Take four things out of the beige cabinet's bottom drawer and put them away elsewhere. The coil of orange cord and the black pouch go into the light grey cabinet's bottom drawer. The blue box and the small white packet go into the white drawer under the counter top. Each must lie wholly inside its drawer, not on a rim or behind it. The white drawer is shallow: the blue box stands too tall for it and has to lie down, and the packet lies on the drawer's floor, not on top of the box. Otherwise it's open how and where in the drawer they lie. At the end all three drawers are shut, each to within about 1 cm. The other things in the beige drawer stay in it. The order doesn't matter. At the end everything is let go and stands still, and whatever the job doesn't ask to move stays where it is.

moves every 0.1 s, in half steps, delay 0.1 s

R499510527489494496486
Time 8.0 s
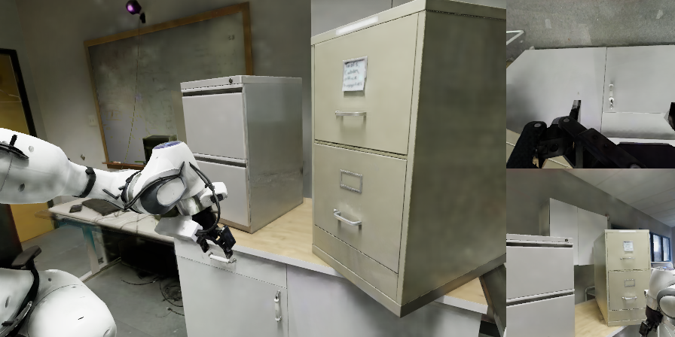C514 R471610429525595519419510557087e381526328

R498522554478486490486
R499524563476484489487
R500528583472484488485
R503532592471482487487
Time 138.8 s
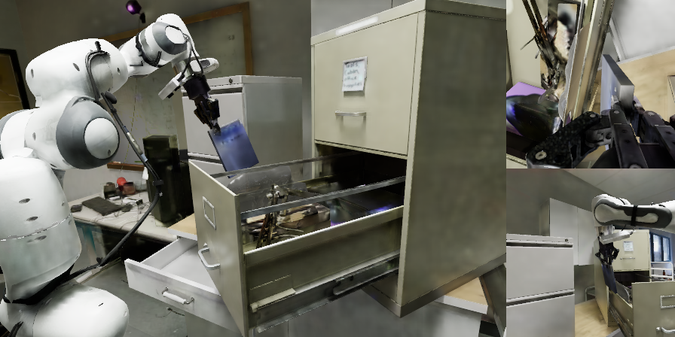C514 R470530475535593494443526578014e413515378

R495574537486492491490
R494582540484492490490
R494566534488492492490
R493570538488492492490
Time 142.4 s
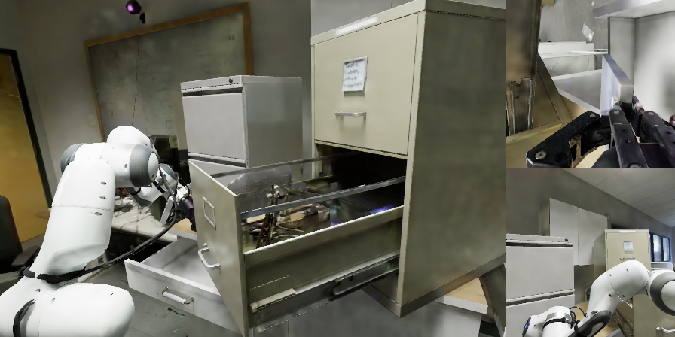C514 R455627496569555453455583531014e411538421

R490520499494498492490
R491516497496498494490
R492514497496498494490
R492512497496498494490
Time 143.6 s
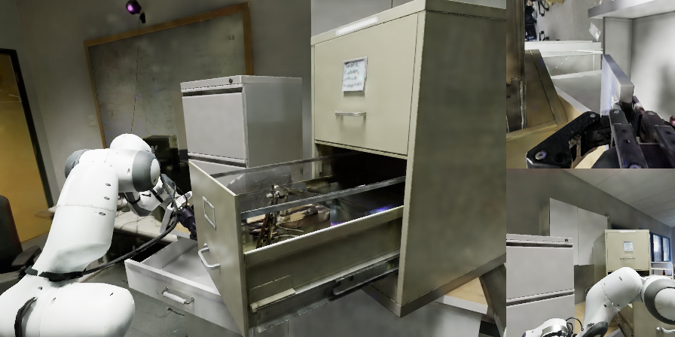C514 R454633495572550452458586528014e410542424

R496496499
hold
hold
hold
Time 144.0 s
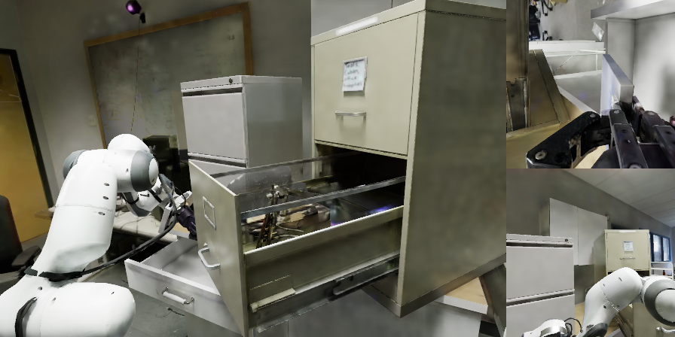C514 R453632495572549452459587527014e409542425

hold
hold
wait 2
R505530498497500497490
R511558493494500494490
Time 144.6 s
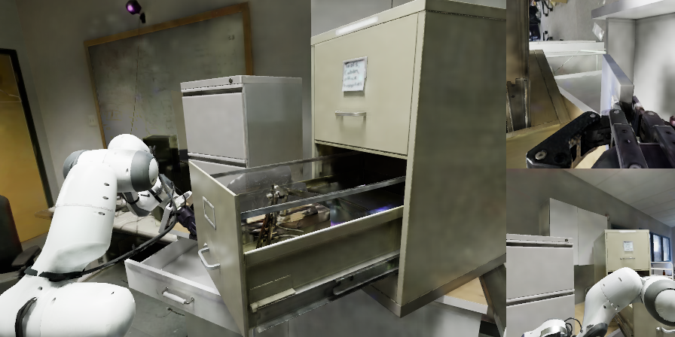C514 R453632495572549451459587527014e409543425

R513576492493500489490
R518592492494500487490
R517598493494498487490
R514590496496498488490
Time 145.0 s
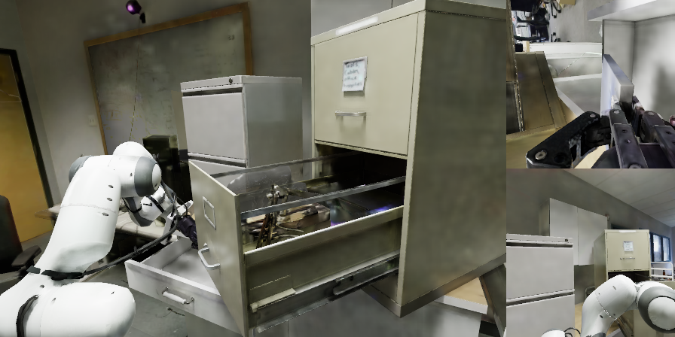C514 R456644492575542448464591522014e409548429

R512592502497498490490
R509592505499498491490
R506586508
R505578510
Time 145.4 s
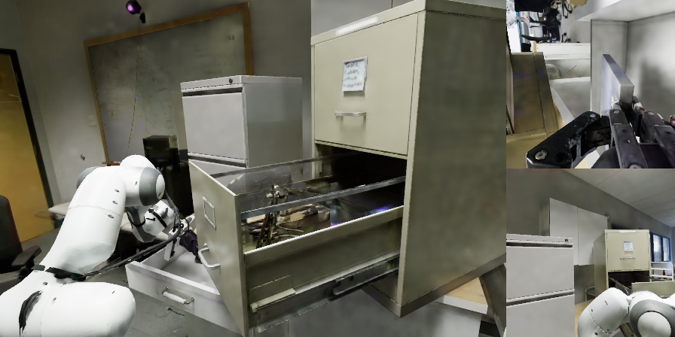C514 R457656491577537447469593519014e409557434

R502560511
R502546513
R500536513
R500534511
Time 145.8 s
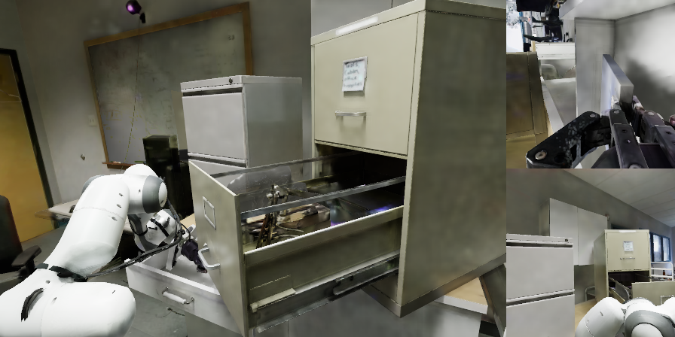C514 R458664491577536447470593519014e409562437

R499534510
R499536508
R499528508504498501540
R500522506504498501540
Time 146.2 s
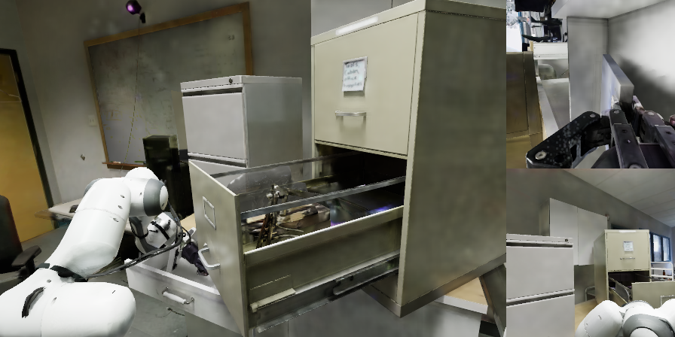C514 R457667491577536447470593519014e409565438

R500514506504498501540
R500510506504498501540
R500510506504498501540
R498510506504498501540
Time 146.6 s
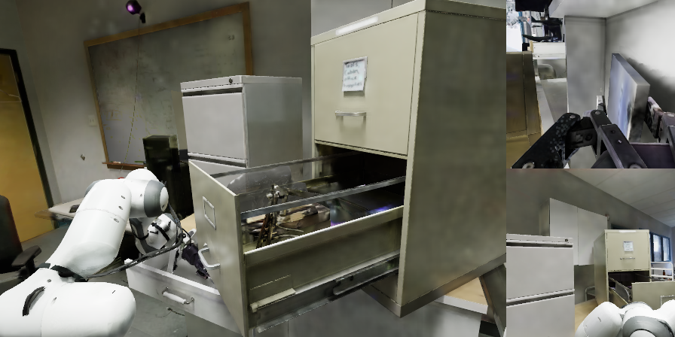C514 R458668492577536447470593519053e408566439

R499510504504498501534
R499508502503500503525
R500506500501500503515
R501502498501500503505
